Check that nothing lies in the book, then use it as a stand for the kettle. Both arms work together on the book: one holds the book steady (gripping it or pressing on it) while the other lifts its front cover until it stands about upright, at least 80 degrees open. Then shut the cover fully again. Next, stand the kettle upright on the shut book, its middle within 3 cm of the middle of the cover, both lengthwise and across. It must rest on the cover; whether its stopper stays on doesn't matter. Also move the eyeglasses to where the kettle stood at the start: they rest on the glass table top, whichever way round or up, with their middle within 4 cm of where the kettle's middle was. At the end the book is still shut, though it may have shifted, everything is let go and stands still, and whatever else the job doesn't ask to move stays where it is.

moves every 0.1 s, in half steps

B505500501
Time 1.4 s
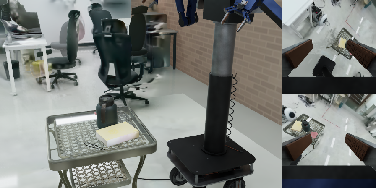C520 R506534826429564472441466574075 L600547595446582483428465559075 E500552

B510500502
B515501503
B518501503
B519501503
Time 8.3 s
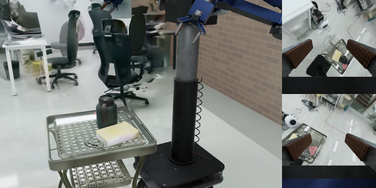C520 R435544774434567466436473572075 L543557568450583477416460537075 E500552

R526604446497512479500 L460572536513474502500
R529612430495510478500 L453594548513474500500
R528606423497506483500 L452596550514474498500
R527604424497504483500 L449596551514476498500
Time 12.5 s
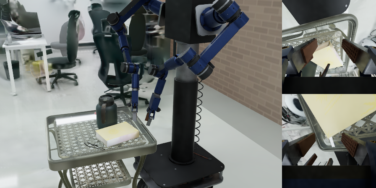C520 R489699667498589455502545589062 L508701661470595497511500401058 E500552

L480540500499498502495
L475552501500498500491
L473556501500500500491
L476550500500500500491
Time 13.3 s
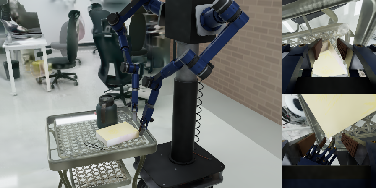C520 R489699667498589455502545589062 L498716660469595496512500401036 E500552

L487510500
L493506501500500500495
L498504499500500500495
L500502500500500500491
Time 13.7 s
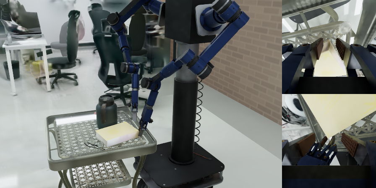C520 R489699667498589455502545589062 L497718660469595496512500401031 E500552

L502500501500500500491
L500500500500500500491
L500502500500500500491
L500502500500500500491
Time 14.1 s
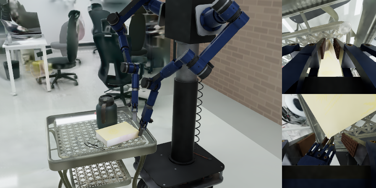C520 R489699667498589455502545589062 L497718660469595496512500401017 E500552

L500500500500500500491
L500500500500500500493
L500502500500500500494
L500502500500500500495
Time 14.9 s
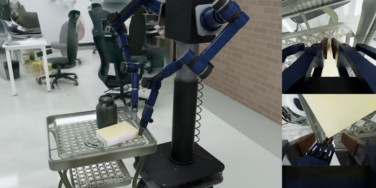C520 R489699667499589454502546589062 L497718660469595496512500401009 E500552

R462510544 L529502500
R463510545 L529502500
R462510546 L529500500
R462510546 L529500500
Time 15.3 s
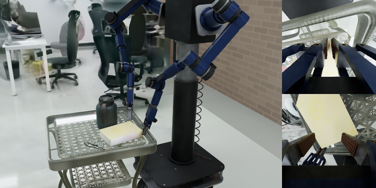C520 R480701678498589455502545589062 L504717661469595497511500401008 E500552

R467510542 L529502500
R469508538500498500500 L527502499
R483504523 L515500501
R494504508 L504500500
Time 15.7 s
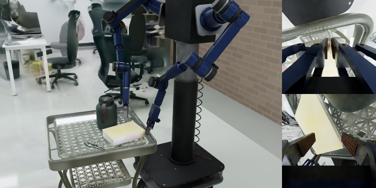C520 R474702685498589455501545589062 L508717660469595497511500401008 E500552

R497502501
hold
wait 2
R505522504501504498500
R512542508501508498500
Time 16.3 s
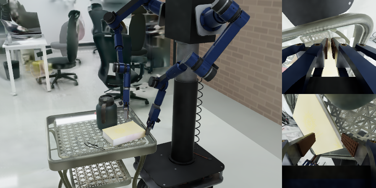C520 R475705685498589455503545589062 L508717660469595497511500401008 E500552

R517544506500506500500
R516540503500504500500
R510532498
R506524492
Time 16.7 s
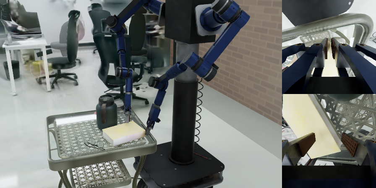C520 R477712685496589455506545589062 L508717660469595497511500401008 E500552

R501512494
R501504498
hold
hold
R503500495
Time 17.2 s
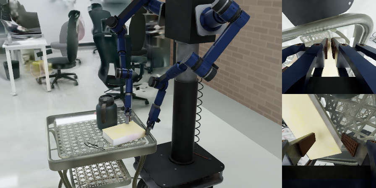C520 R477713685497589455506545589062 L508717660469595497511500401008 E500552

R507498490
R508498488
R509498486499498502500
R506490492
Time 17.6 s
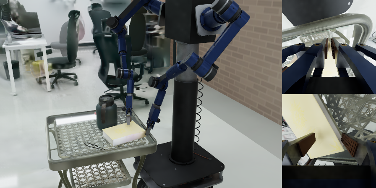C520 R479713683496589455505545589062 L508717660469595496512500401008 E500552

R504484497
R499480497
R499476497
R502474496
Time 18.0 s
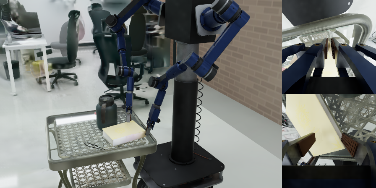C520 R479709683496589455505545589062 L508717660469595496512500401008 E500552

R503472495
R505464489
R510456485
R516444476494500499500
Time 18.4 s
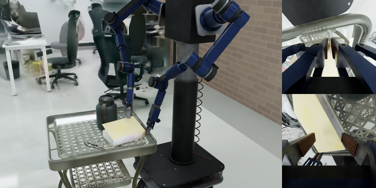C520 R481700680496589455505545589062 L508717660469595496512500401008 E500552

R518436471489500499500
R525430461486500502500
R529424452484498501500
R537430445482498500500
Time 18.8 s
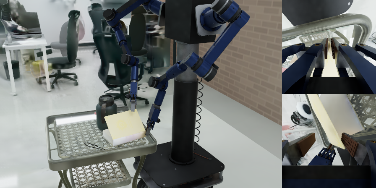C520 R487685671496583445505555583062 L508717660469595496512500401008 E500552

R540438439482500500500
R543452438484498501500
R542464440486498502500
R537478451490500502500
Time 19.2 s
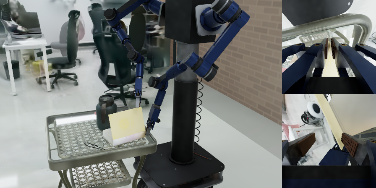C520 R495676658495577436505564577062 L508717660469595496512500401008 E500552

R530488461
R523494471
R516496475
R509498486
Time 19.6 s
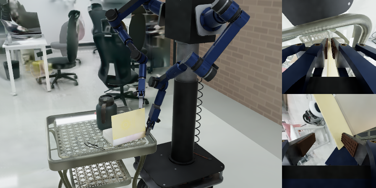C520 R499674653495576435504565576062 L508717660469595496512500401008 E500552

R504500495
hold
hold
R499514517498500499500
R500526533
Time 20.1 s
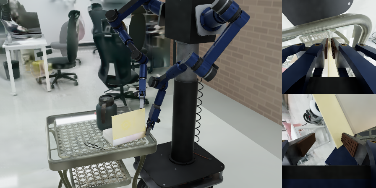C520 R500675652496575434504566575062 L508717660469595496512500401008 E500552

R499534544
R498534546
R495532548
R492530549
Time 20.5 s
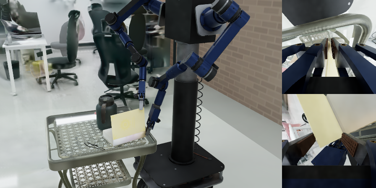C520 R499681662496575434504566575062 L508717660469595496512500401008 E500552

R478526556504498500500
R464522562509498500500
R455530567512502499500
R454538569514502498500
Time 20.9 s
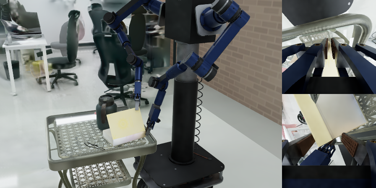C520 R492688676497579439504561579062 L508717660469595496512500401008 E500552

R458550566516500499500
R459560563518500500500
R467568551516502499500
R475570539513502500500
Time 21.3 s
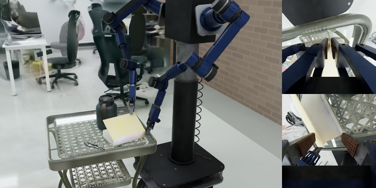C520 R483701689497586450504550586062 L508717660469595496512500401008 E500552

R484566528512500499500
R491560518510500498500
R495548511
R499538506
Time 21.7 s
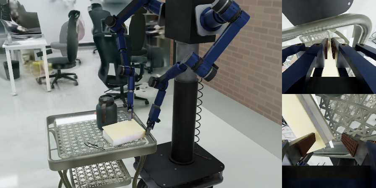C520 R481711692497589454505546589062 L508717660469595496512500401008 E500552

R500528504
R501522503
R500512500
R502504501
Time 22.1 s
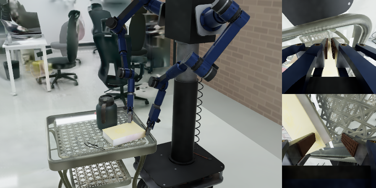C520 R481715693497589455505545589062 L508717660469595496512500401008 E500552

hold
hold
R500482500501496503500 L500502500500500500514
R500464500500490504500 L500502500500500500509
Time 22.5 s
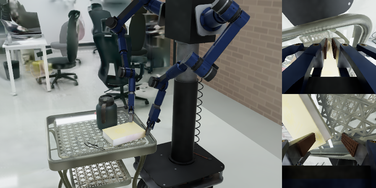C520 R483713693498589455502545589062 L508717660469595496512500401014 E500552

R496444498501484507500 L508496502500500500520
R494430499502480510500 L514492502500500500514
R486422493503472512500 L521476503500500500515
R473420492506466516500 L526462501500500500507
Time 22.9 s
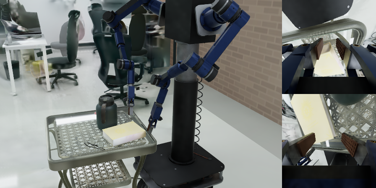C520 R481698692499590457481542589062 L512714661469595497512500401033 E500552

R465422486505462518500 L501450489499506502509
R461424484503460517500 L474442476498510504507
R459424485505460518500 L439452460497514507513
R459424485504460520500 L417468452498520510510
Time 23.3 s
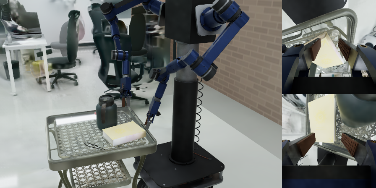C520 R474684690500592460453536581062 L507704657467594498504499400042 E500552

R461424484505460518500 L408472447496520509515
R459424483505460518500 L409472446496518509510
R456428481505462518500 L407476449496518509515
R453434482505460518500 L407482445496520509510
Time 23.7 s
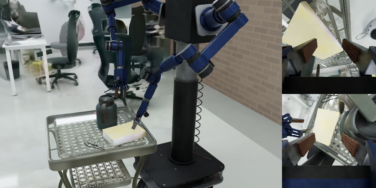C520 R466669686500593463426524563062 L488699647460592501489497401059 E500552

R452452480505460518500 L406490446496520509507
R450466479505462518500 L405496444496518509500
R449478478505462518500 L406500446496520509500
R445486476505462518500 L407504445496520509500
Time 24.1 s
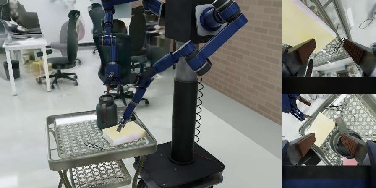C520 R453660682497594467407509534062 L465698634454589507471492405064 E500552

R445492476505460518500 L411506449496516509500
R445496476503460517500 L418506454498516508500
R456498481503470512500 L437506466499512506500
R467498486504478511500 L452506471498506504500
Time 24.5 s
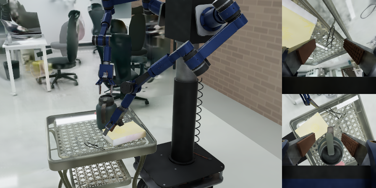C520 R444659678495595469401499511062 L450698626450586510462488408064 E500552

R484498492502488505500 L477504489
R496500498 L495502496
hold
hold
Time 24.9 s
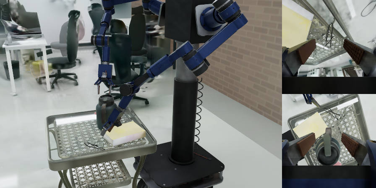C520 R442659677495595469400496505062 L447699625450586511460488409064 E500552

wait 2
R499524493
R501548485
R504570478
R501582474
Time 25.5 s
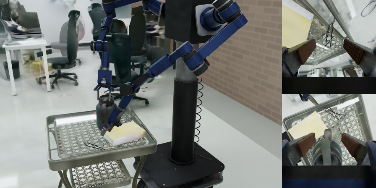C520 R441669674494595469400496506062 L447699625450586511460488409064 E500552

R502576477
R503564479
R502546486500500500482
R502534490500500500482
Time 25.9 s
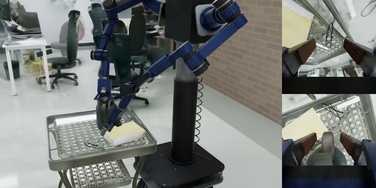C520 R441680670494595469400496505057 L447699625450586511460488409064 E500552

R502518496500500500460
R503506499500500500460
R500502500500500500467
R500502500500500500475
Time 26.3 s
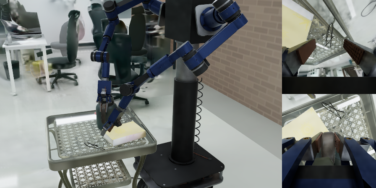C520 R441683669494595469400496505026 L447699625450586511460488409064 E500552

R500500500500500500475
R500500500500500500475
R501478498
R504454497
R502436496
R497426496
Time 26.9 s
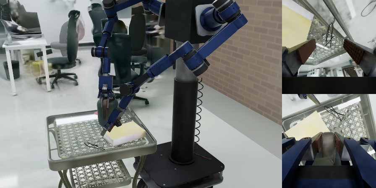C520 R443673669495595469400496504026 L447699625450586511460488409064 E500552

R516434485499490502490
R533444476499478502490
R556464467500466500490
R570482460500456500490
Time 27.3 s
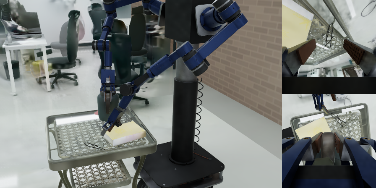C520 R451664664500595469401495485026 L447699625450586511460488409064 E500552

R580490458498454499490
R581492461498454499490
R581498465500452500490
R583500464501452498490
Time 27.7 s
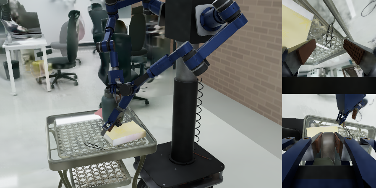C520 R466663657510595470411495454026 L447699625450586511460488409064 E500552

R584502467501452498490
R584502473496450500490
R550502484500472500490
R541506488496474500490 L496502498
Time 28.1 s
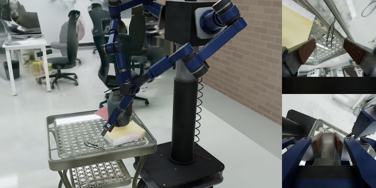C520 R483663652521594475432495426026 L448700626450586511459488409064 E500552

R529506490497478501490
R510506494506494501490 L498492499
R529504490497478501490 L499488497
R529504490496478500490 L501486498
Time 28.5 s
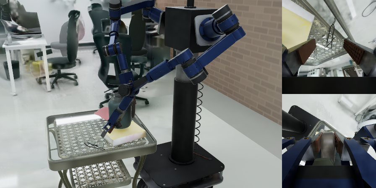C520 R487663650523594476442494419026 L448701626450586511459488409064 E500552

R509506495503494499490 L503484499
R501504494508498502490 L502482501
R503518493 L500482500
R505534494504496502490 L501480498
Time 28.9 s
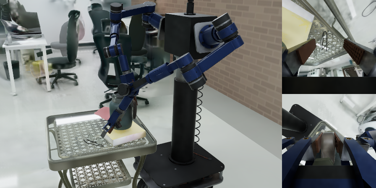C520 R490666649524595478445495417026 L447701626450586511459488410064 E500552

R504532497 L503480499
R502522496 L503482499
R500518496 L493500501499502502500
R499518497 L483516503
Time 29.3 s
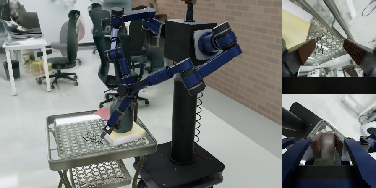C520 R491670649524595480446496416026 L446704625449585511459487410064 E500552

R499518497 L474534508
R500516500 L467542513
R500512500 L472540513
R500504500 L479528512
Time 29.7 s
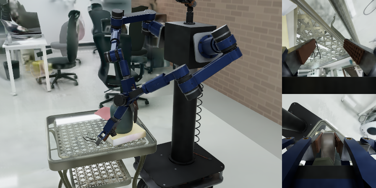C520 R491671648524595480446496416026 L440714625449585510459486410064 E500552

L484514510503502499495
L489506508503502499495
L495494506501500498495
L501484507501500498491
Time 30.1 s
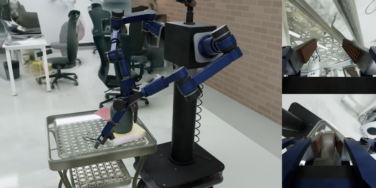C520 R491671648524595480446496416026 L437719626449585511459487410059 E500552

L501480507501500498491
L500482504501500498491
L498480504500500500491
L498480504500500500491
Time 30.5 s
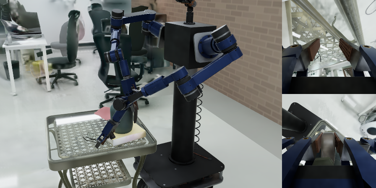C520 R491671648524595480446496416026 L437718627449585511459487410044 E500552

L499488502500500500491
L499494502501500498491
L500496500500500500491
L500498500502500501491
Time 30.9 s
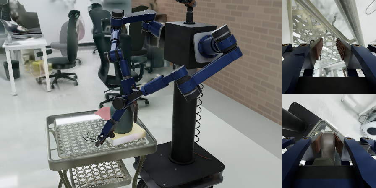C520 R491671648524595480446496416026 L437717627449585511459487410031 E500552

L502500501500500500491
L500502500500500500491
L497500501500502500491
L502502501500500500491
